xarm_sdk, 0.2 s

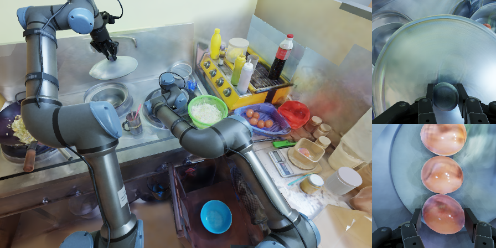R 825 123 -21, 20 9 -98, -8 -99 -11, 55. L 772 366 392, 24 -4 -97, -17 -99 0, 30. Camera -72 -43 859, 67 3 -74, 5 -100 0
right.set_servo_cartesian([825.4, 122.6, -20.8, -173.8, -10.9, -5.6])
right.set_gripper_position(532)
left.set_servo_cartesian([771.8, 366.0, 392.3, 179.8, -14.0, -9.8])
left.set_gripper_position(288)

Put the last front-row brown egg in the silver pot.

right.set_servo_cartesian([822.0, 119.3, 21.5, -173.5, -11.2, -5.7])
right.set_gripper_position(531)
left.set_servo_cartesian([771.6, 366.0, 392.3, 179.8, -14.0, -9.8])
left.set_gripper_position(3)
